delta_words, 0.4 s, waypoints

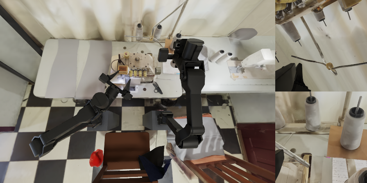R 215 487 360, -1 52 85, 100 0 2, 86. L -45 540 226, 51 7 86, -76 -43 48, 71. Camera 812, 5 96 26, 100 -5 0

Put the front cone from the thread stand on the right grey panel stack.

R right 0 L left 95 up 21 away 54 tipaway 5 ccw 20 tipleft 17 close 1
